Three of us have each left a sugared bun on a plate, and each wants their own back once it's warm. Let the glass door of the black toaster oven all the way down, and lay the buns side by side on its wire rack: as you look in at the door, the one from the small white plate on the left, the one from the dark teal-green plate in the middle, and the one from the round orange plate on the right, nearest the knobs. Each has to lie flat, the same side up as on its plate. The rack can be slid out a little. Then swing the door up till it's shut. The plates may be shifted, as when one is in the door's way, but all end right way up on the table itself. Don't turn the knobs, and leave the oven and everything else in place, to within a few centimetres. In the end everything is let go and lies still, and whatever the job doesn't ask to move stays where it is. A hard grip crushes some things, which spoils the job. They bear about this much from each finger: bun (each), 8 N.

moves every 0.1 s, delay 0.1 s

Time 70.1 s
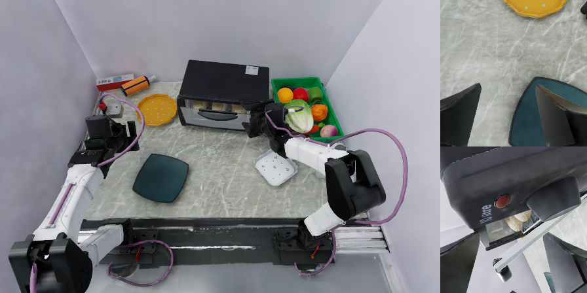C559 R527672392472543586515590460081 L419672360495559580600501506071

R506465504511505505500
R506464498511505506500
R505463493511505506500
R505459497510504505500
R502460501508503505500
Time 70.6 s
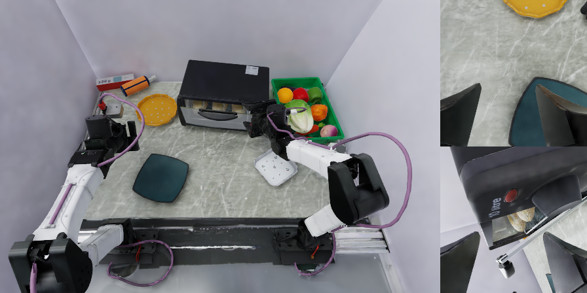C559 R529667390475538589513593464081 L419672360495559581600501506071

R502468508506502504500
R503471514505502504500
R503471519505502504500
R503472523505502504500
R503473526506501504500
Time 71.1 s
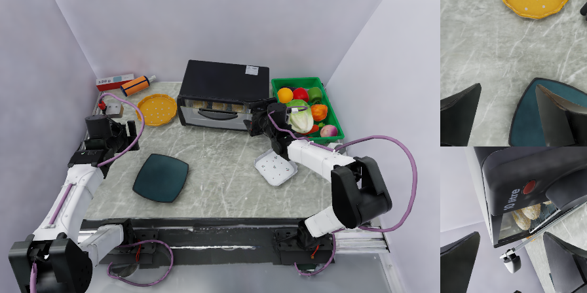C559 R528666391475538589513592464081 L419672360494559581600501506071

R504474526506501504500
R504476521506501504500
R503477515506501504500
R503477511505500504500
R503477510505500504500
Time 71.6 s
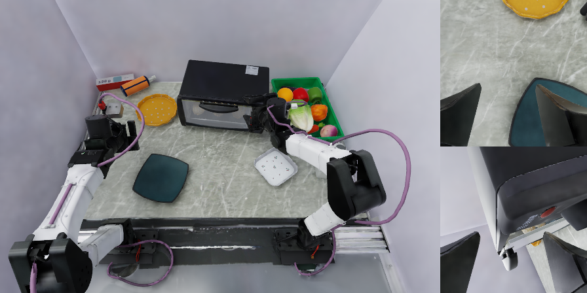C559 R529665395475538589512593464081 L419672360494559581600501506071

R503476510506500504500
R503477510506500504500
R502478509505501503500
R501484506504501502500
R500491503
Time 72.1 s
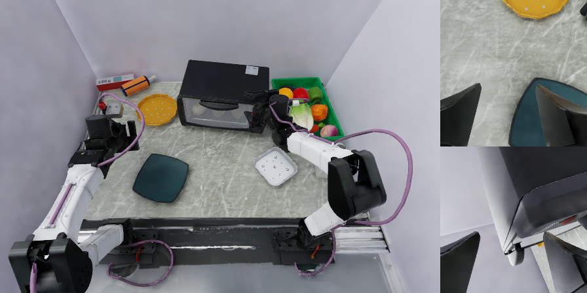C559 R529661397474535590510594467081 L419672360494559581600501506071

R501492503
R501493503
R501493503
R501494503
R501494503
R501494503
R501494502
R500491489501501501500
R498487476500501500500
R496482454498501500500
